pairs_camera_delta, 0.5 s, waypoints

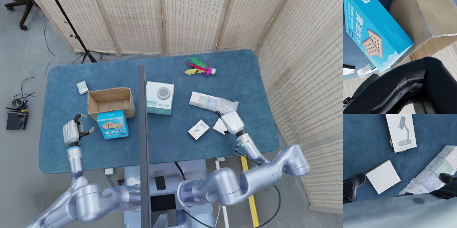R 257 46 1119, -30 15 94, -47 -88 -2, 99, tips -1 79 128, -6 167 129, -18 82 83, -34 84 72, -50 83 64. L -412 45 1074, 61 -38 70, -53 -85 -1, 54, tips 0 92 120, 17 140 142, 23 81 92, 35 84 69, 52 85 62. Camera 1230, -1 -35 -94

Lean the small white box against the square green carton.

R: position x=-48 y=+10 z=+62 rotation rx=-10.9 ry=-0.5 rz=-8.6 | L: position x=-30 y=+17 z=-33 rotation rx=-0.1 ry=-0.4 rz=+0.2 grip=+8 thumb thumb_x=+0 thumb_y=+1 thumb_z=-1 index index_x=+0 index_y=+0 index_z=+0
